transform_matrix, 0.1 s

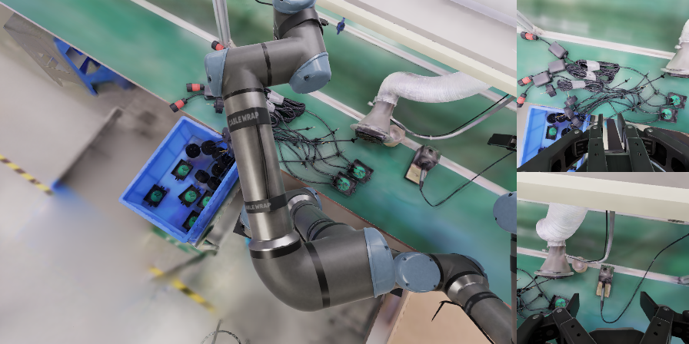R 376 -316 597, 49 1 -87, 1 -100 -1, 88. L 369 309 605, 19 1 -98, -1 -100 -1, 24. Camera -112 215 1239, 28 11 -96, 35 -94 0
right matrix: 0.874 0.005 0.486 0.376 0.002 -1.000 0.007 -0.316 0.486 -0.006 -0.874 0.597; gripper: 0.088
left matrix: 0.982 -0.014 0.190 0.369 -0.016 -1.000 0.009 0.309 0.190 -0.011 -0.982 0.605; gripper: 0.024

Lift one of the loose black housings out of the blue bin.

left matrix: 0.984 -0.024 0.175 0.376 -0.028 -0.999 0.019 0.357 0.174 -0.023 -0.984 0.580
